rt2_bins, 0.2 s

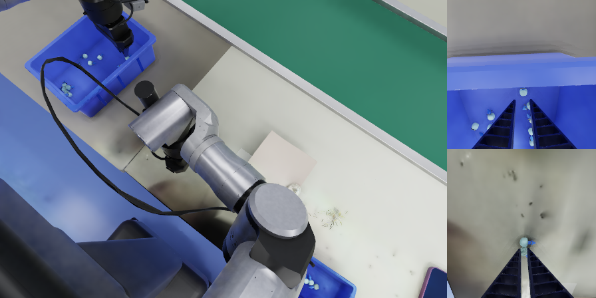R 301 19 17, 0 0 -100, 100 9 0, 11. L 427 385 40, 0 0 -100, -9 -100 0, 23. Camera 196 -163 772, 23 17 -96, 61 -79 0

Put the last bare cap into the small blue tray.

0 128 127 147 128 128 128 244 128 128 158 128 128 128 199
